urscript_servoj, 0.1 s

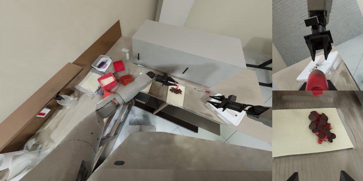R joints -4 -105 61 101 -57 43 23, 361 -509 171, 55 68 -48, 82 -53 19, 39. L joints 37 12 -59 -72 36 -33 69, 458 -236 239, -49 -86 16, -81 38 -44, 18. Torso joints -135. Base. Camera 161 63 741, 43 1 -90, 1 -100 -1
servoj([-0.0719, -1.8329, 1.0716, 1.7671, -0.9913, 0.7435, 0.4064]) # right
rq_move(144) # right
servoj([0.6416, 0.2032, -1.0318, -1.2591, 0.6315, -0.5706, 1.2111]) # left
rq_move(205) # left
set_torso([-0.135])
set_base([0.000, 0.000, 0.0000])

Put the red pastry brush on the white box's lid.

servoj([-0.0875, -1.8142, 1.0517, 1.8008, -0.9356, 0.7435, 0.3636]) # right
rq_move(142) # right
servoj([0.6169, 0.1761, -1.0318, -1.2383, 0.6608, -0.5762, 1.2112]) # left
rq_move(254) # left
